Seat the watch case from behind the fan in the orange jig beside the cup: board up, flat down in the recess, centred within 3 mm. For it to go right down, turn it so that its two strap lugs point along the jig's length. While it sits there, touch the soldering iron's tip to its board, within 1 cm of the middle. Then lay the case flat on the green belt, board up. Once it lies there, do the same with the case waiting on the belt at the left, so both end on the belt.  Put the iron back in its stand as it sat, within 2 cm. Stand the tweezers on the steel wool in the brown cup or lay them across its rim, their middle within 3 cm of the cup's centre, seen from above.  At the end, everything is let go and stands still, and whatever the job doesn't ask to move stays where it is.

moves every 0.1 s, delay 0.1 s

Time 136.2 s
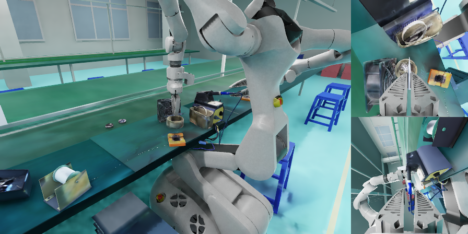C524 R572569488406517470523596484035e691521460 L500599478500600499532500405008e496443428

L503500503
L503500503
L503500503
L503500503
L502500502
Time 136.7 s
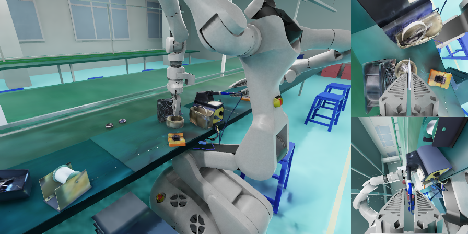C524 R572569488406517470523596484035e691521460 L501599478500600500532500405008e497443429

hold
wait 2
L499503500
L498505498
L496507497
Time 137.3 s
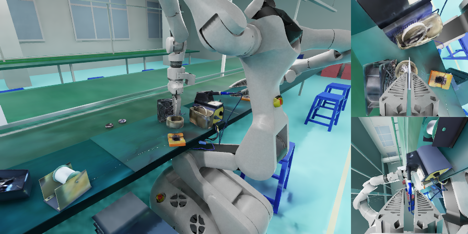C524 R572569488406517470523596484035e691521460 L501599479500600500532500405008e496444429

L496507496
L497507497
L498507498
L498507498
